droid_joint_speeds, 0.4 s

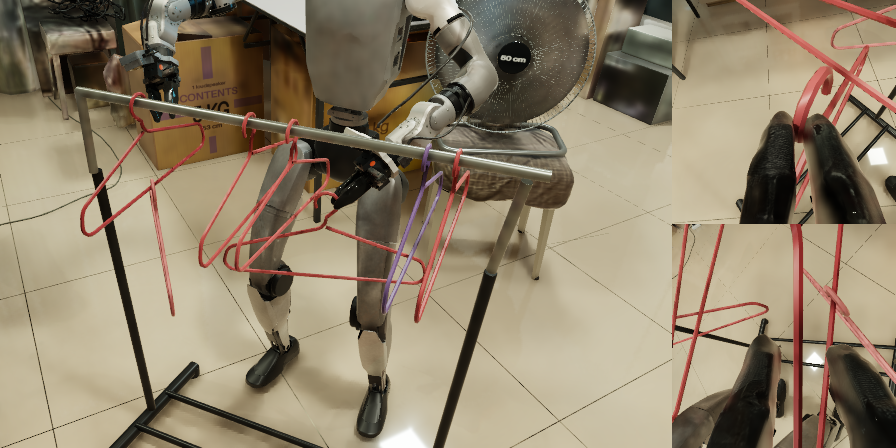R joints -17 -65 14 19 75 50 27, 317 -258 852, 59 46 -66, 18 -88 -44, 26. L joints -16 50 -36 4 -33 16 -13, 340 124 784, 69 -48 -55, -64 -76 -14, 7. Camera 1146 467 1317, -77 -33 -55, -42 91 5

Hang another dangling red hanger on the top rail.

[0.00, 0.00, 0.00, 0.00, 0.00, 0.00, 0.00, 0.66, 0.26, -0.08, 0.24, -0.52, -0.28, 0.48, 0.86, 1.00]
